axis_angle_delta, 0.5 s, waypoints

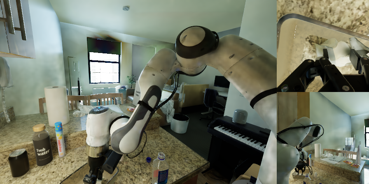R 423 411 48, 4 4 -100, -72 69 0, 45. Camera -10 465 540, 85 -49 -19, -49 -87 3

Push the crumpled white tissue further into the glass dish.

position: 0.1 0.2 1.0; rotation: 0.67 -0.28 -0.69 1.5; gripper: 4.4
